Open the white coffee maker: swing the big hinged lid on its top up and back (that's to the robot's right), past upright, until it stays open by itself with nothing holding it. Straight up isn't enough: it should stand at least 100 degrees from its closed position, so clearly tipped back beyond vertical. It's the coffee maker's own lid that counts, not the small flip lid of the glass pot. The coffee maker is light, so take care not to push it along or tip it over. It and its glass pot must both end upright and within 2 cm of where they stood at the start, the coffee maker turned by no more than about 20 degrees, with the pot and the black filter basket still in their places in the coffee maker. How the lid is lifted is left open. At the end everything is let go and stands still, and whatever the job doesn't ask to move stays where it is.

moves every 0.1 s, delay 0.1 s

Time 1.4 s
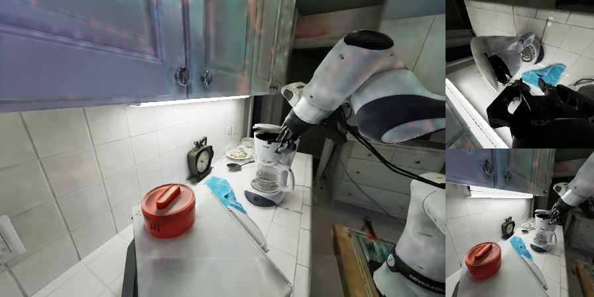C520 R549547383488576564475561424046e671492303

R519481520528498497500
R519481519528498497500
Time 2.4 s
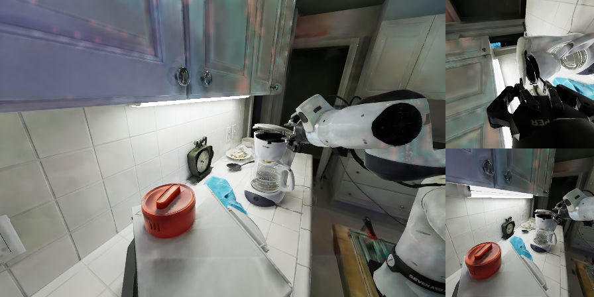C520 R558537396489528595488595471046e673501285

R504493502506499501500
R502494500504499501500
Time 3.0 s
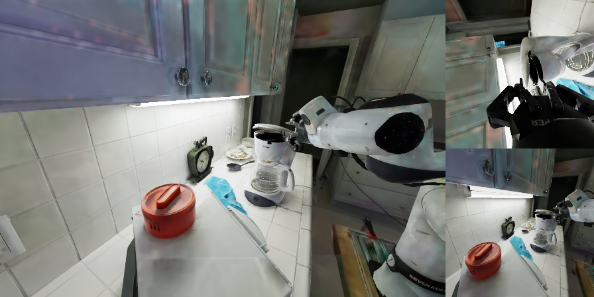C520 R559535396488523597488596476046e673503283

hold
hold
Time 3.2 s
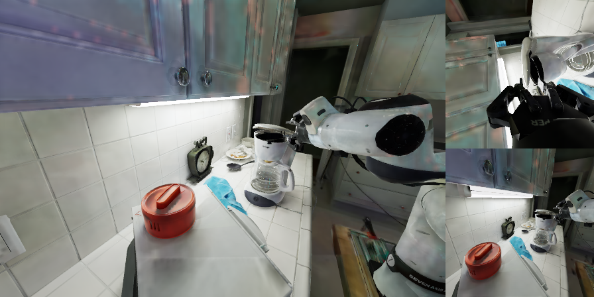C520 R560535396488522597488597477046e673503282

hold
hold
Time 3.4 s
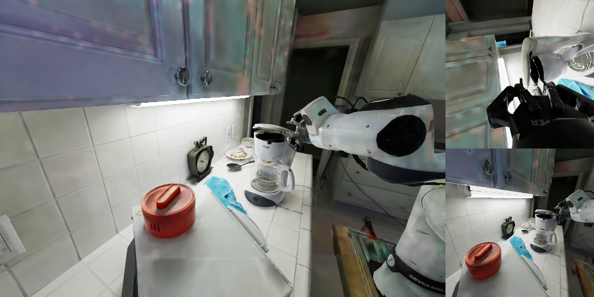C520 R560535396488521597488597477046e673504282

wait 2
R498503512504501500500
R498505524509501500500
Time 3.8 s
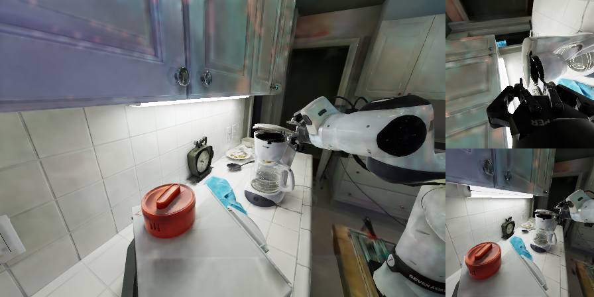C520 R560534397488521597488597478046e673504281

R497508534509501501500
R495511539507502501500
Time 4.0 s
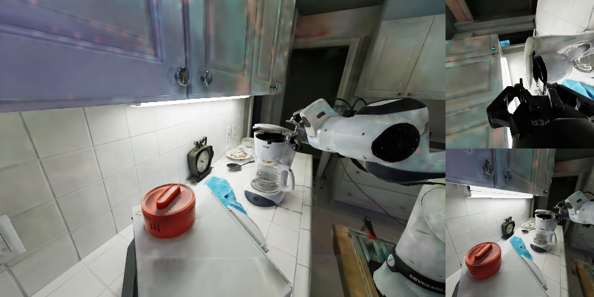C520 R560534400488515598488598484046e670503280

R493510536503501501500
R490507532
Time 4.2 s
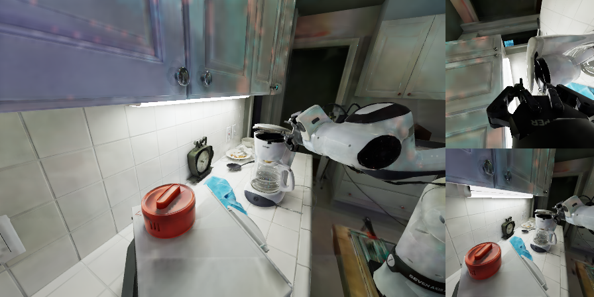C520 R561536405489510599487598488046e664502279

R488502524
R488499519498500501500
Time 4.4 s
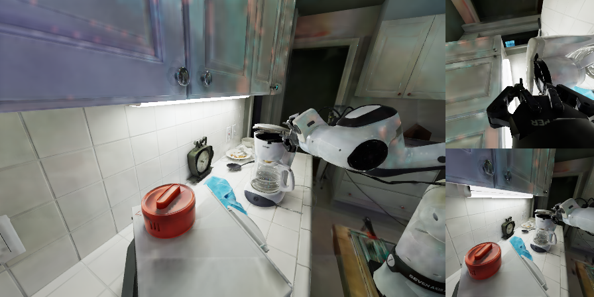C520 R561538410490509599487599489046e660500280

R489496513497500501500
R490495509497500502500
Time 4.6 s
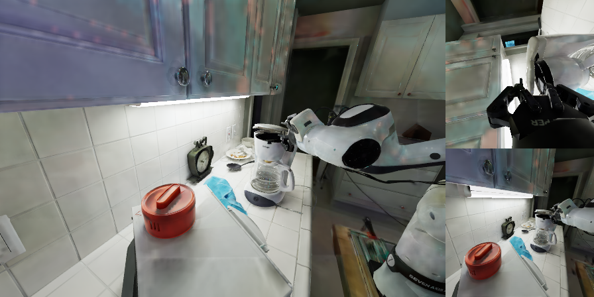C520 R561538412490510599487599489046e658499281

R492494506497499502460
R494494504497499502460
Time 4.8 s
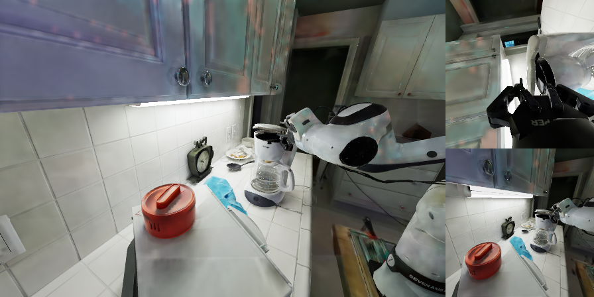C520 R560538413490510599487598488046e657498282

R495493503496500502460
R496492502496500502466
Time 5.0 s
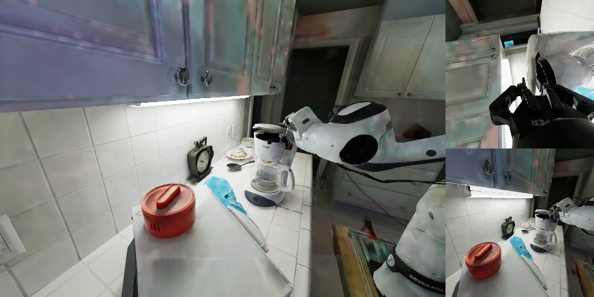C520 R560537413489511599486598488029e657498282

R496492501496500502476
R497492501495500502486
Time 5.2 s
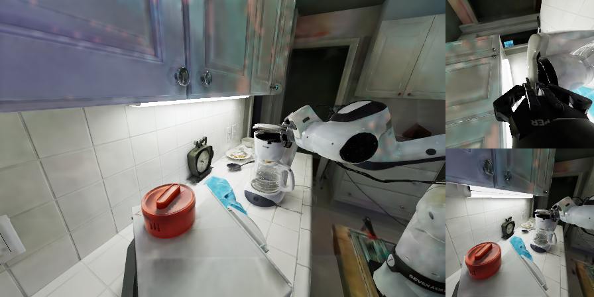C520 R560537413489511599485598487010e657498282

R498489502493500503493
R500485503491500504493
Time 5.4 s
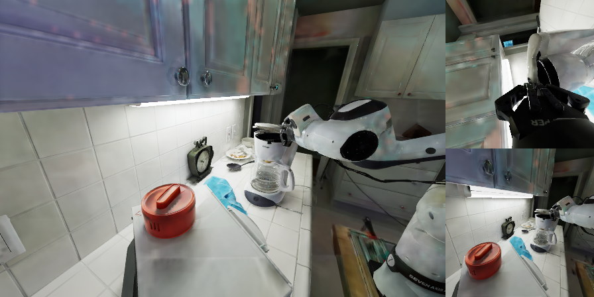C520 R559536414489512599484598486006e657498282

R502478506487500507493
R504473508485500509494
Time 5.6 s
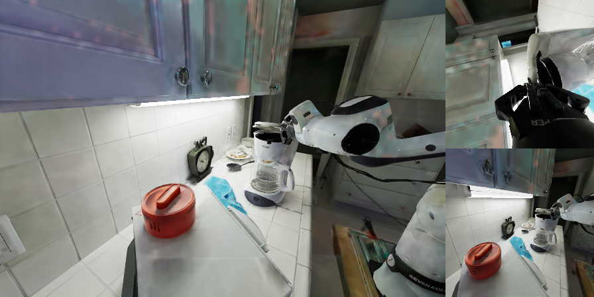C520 R560535414489514598482597484006e658498283

R507469511482500510494
R508466514481500511494
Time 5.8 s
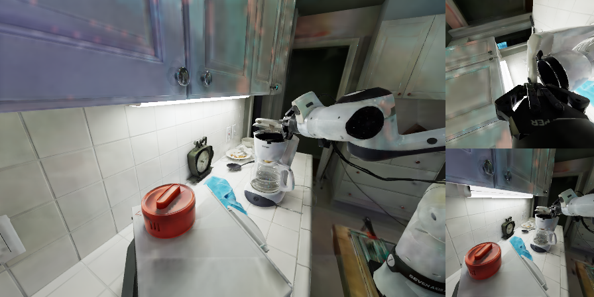C520 R561531416488521597476594476006e661498284

R510465517479500512494
R512464519478499513494
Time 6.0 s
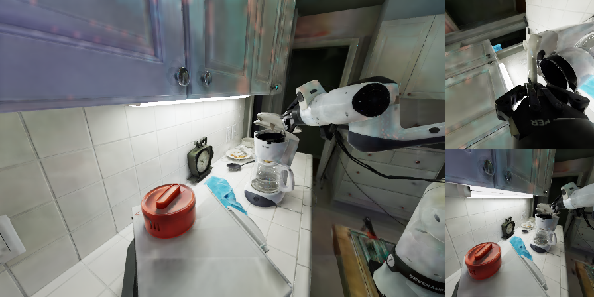C520 R562526418486529595470590468006e664497286

R513465523478499513493
R513466526477498513493
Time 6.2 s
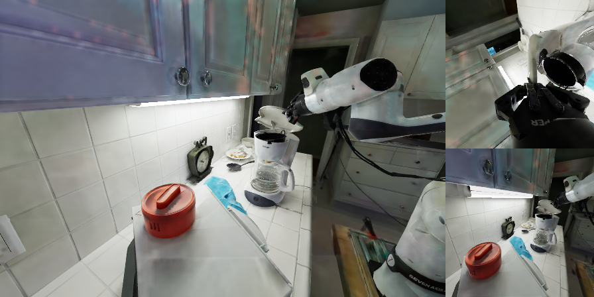C520 R565521421484537591462583459006e668497289

R513468529477498513493
R513469531477498512493
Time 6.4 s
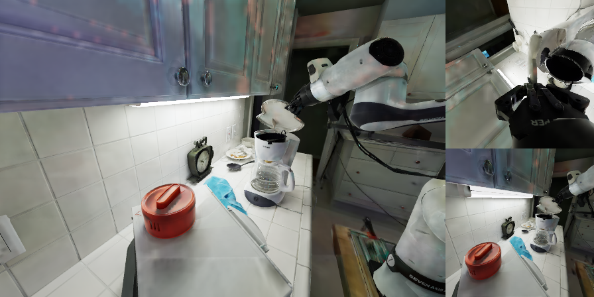C520 R569517424480545587455575451006e672496293

R513472533476498512493
R514474534476498512493
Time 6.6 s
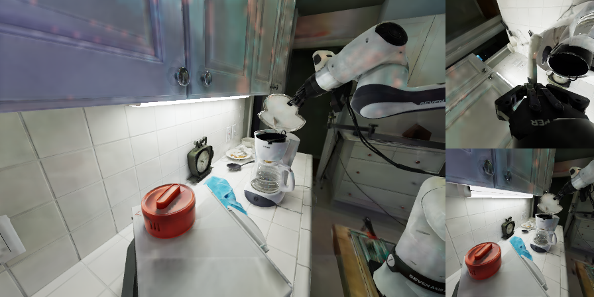C520 R572513428475552582449565443006e675495298

R515476536476498512493
R515478537476498512493
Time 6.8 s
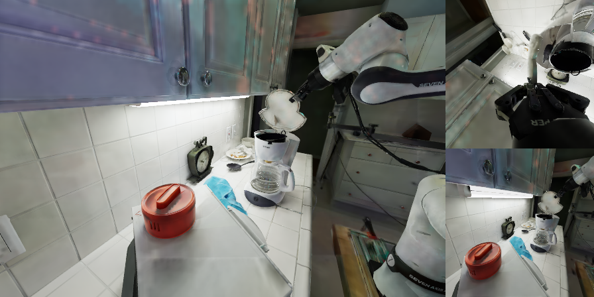C520 R575510433471559575444553436006e677495303

R516481538477497511493
R516482539477497511493
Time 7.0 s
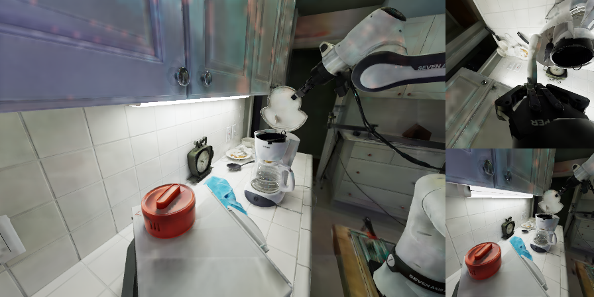C520 R579508438466565568440541431006e679494308

R517485539477496512493
R517487540477496512493
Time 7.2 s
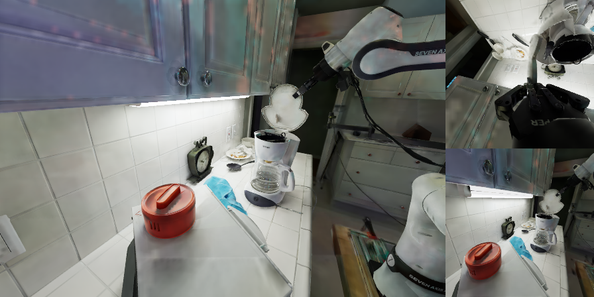C520 R582507442462568563437531428006e680493312

R516490539478496512493
R514491538480496511493
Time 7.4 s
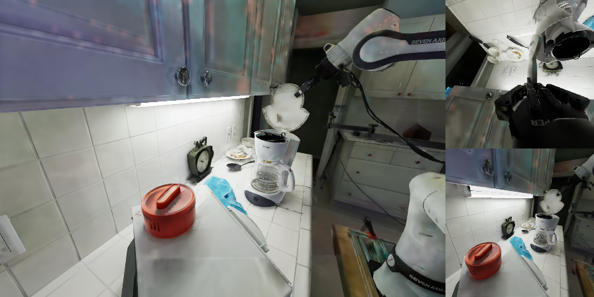C520 R587507448454572553435513425006e681493318

R512493535482495510493
R510493532484495509493
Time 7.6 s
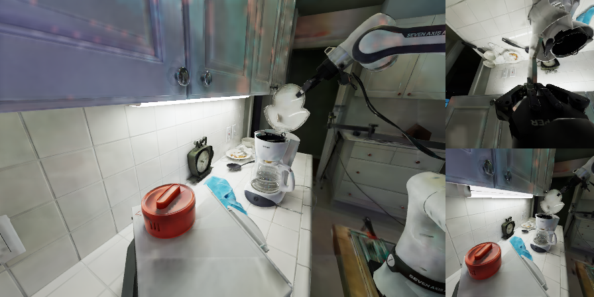C520 R591508453449573545434500425006e681492323

R507493527487495507493
R504492523490495505493
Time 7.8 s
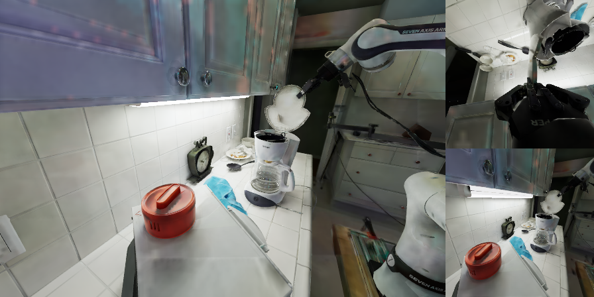C520 R593509457444574538435489425006e681492327

R502489518493496503539
R501487515496496502539
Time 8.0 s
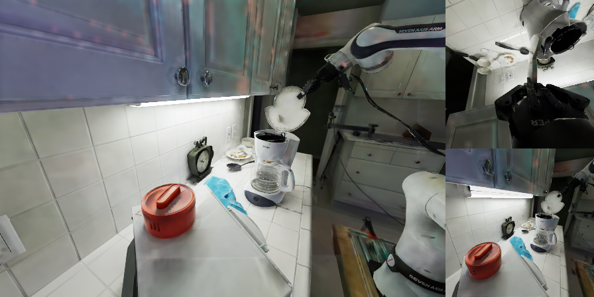C520 R595510460441574534435483426007e680492330

R504481509497496501538
R502482500496494501529
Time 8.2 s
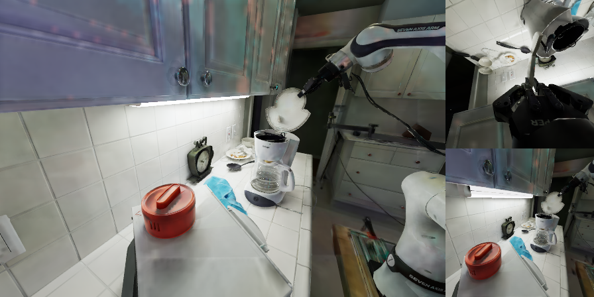C520 R597508462441573535435482427017e680492332

R504479493496493500520
R508475489497493500510
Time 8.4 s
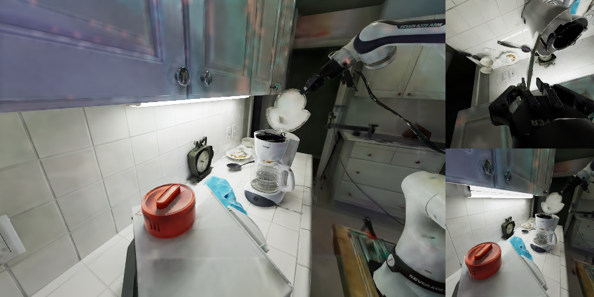C520 R600505464441573535434481427035e679492332

R510472486497493499500
R513471484497493499500
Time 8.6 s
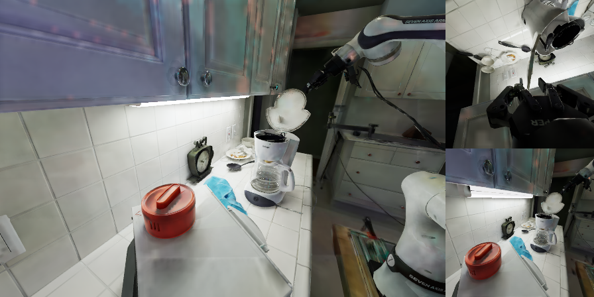C520 R604501463440572535434481427046e680492332

R511476485497493499500
R508482487497493499500
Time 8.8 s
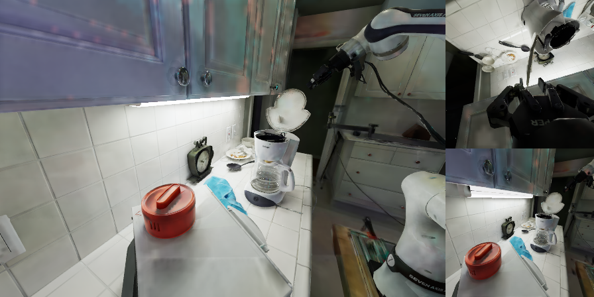C520 R607496462440572534435480427045e680492332

R501490489497493498500
R496495491497494498500
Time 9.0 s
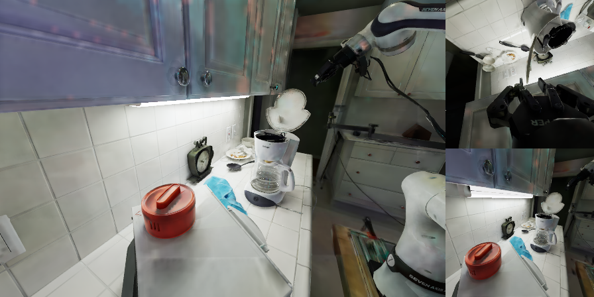C520 R610492461440572534435480427045e681492332

R492499493498494498500
R490502493498494498500
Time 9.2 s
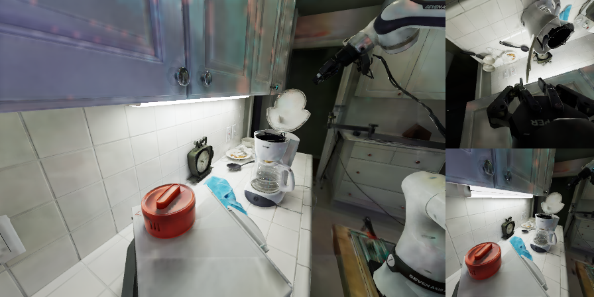C520 R611491460439572534435480427045e681492332

R490503493497494498500
R490503493497494498500
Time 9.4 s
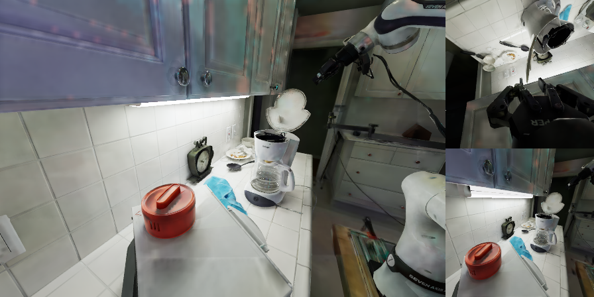C520 R611491460439572534435480427045e681492332

R490503493497494498500
R490501496498494499500
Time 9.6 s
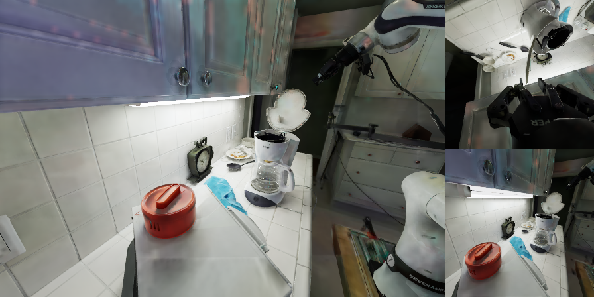C520 R611492459440573532436480426045e681492332

R491500499499496499500
R494500501
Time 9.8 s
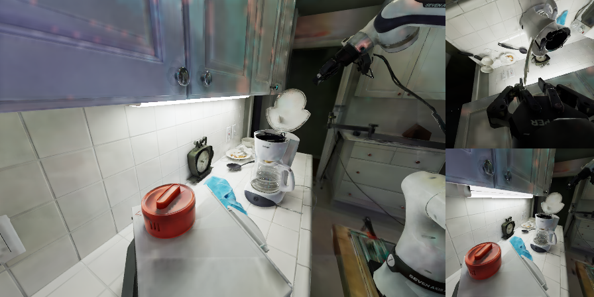C520 R610492458439574530438479425045e680492332

R497500501
hold
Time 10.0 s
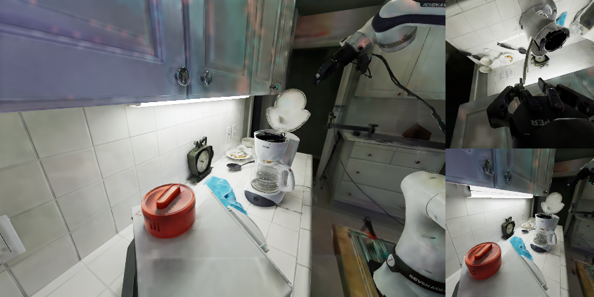C520 R609492458439574529438480424045e679492333

hold
hold
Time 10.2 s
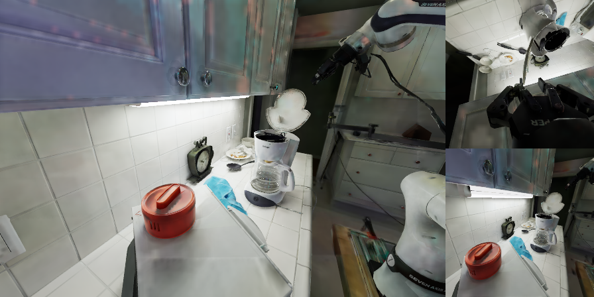C520 R608492459440574529438480424045e679491334

hold
hold
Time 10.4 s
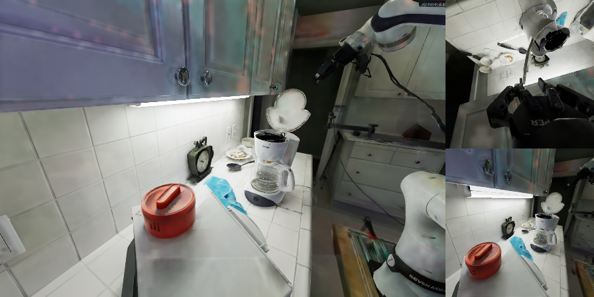C520 R609492459440574529438480424045e679491334

hold
hold
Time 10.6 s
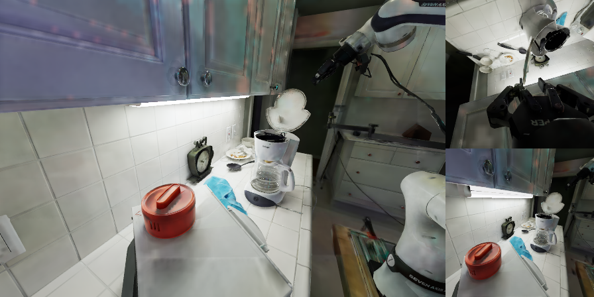C520 R609492459440574529438480424045e679491334

hold
hold
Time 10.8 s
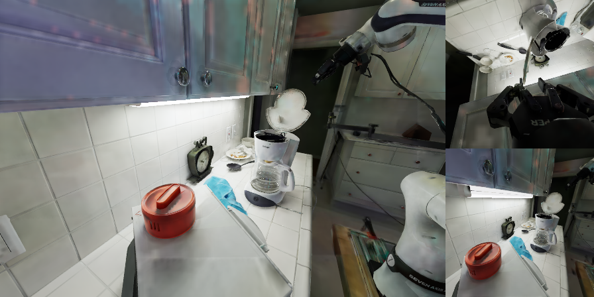C520 R609492459440574529438480424045e679491334

hold
hold
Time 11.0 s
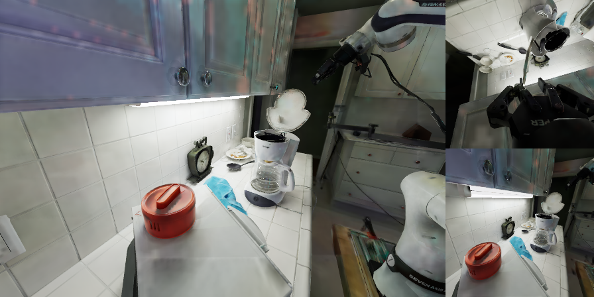C520 R609492459440574529438480424045e679491334

hold
hold
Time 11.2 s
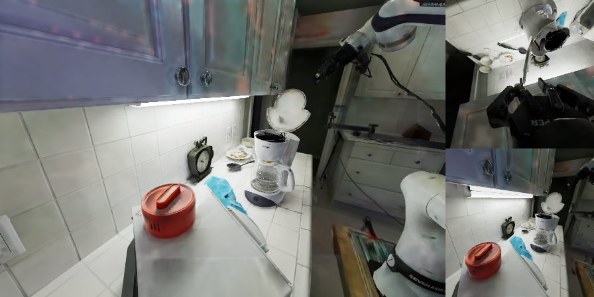C520 R609492459439574529438480424045e679492334

hold
R499501499
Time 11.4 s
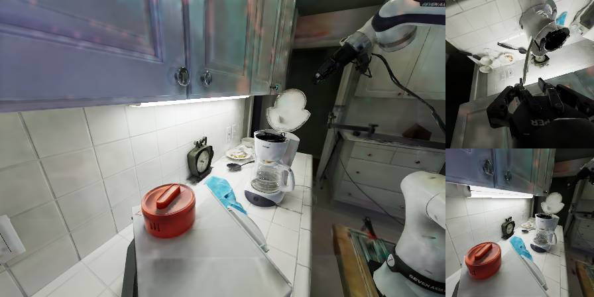C520 R609492459439574529438479424045e679492334

R499501499
hold
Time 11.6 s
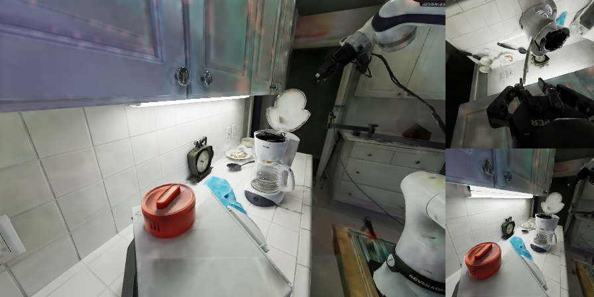C520 R609492459439574529438479424045e679492334

done
